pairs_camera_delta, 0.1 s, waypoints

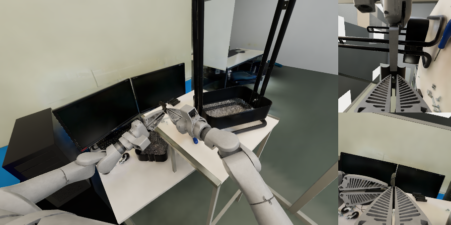R 0 -8 688, -56 -35 75, 76 -58 30, 2. L -38 3 699, 70 -61 38, 33 74 58, 10. Base. Head 13 36. Camera 547, -9 -81 -58

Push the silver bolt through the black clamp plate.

R: position x=+0 y=+1 z=+0 rotation rx=-0.8 ry=+0.6 rz=+0.2 grip=-2 | L: position x=+0 y=-3 z=+1 rotation rx=+0.0 ry=+0.0 rz=-0.3 grip=-4 | base forward=+0 left=+0 turn_left=+0.0
